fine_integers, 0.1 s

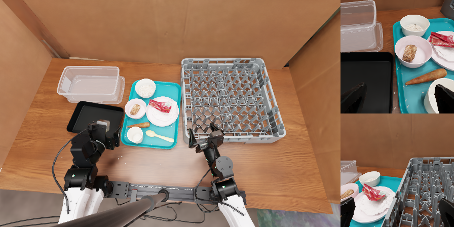R 262 -159 206, 94 35 -3, 34 -93 -12, 93. L 251 237 172, 86 -13 -49, -15 -99 0, 76. Camera 35 -36 872, 40 2 -92, 6 -100 1
26163,-15930,20563,-20327,-2365,-19300,9260,25053,23741,17206,26396,-2067,15502,7628

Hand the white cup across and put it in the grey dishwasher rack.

26618,-12400,21121,-19924,-3628,-18954,9260,25923,22279,18672,27157,-3959,13746,6781
